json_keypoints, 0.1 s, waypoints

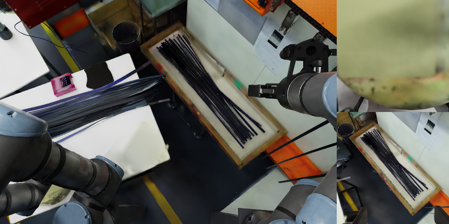R 369 -227 512, 47 3 -88, 3 -100 -2, 88. L 176 481 25, -17 -9 -98, 89 42 -19, 87. Camera 77 -1 1072, 36 6 -93, 8 -100 -4
{"right": {"points": [312.4, -230.5, 618.2, 367.6, -173.6, 513.3, 370.5, -281.1, 511.6]}, "left": {"points": [196.3, 492.2, 143.0, 223.2, 503.9, 14.9, 128.1, 458.7, 35.8]}}

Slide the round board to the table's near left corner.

{"left": {"points": [187.9, 509.1, 143.0, 214.9, 521.1, 14.9, 119.4, 476.1, 35.7]}}
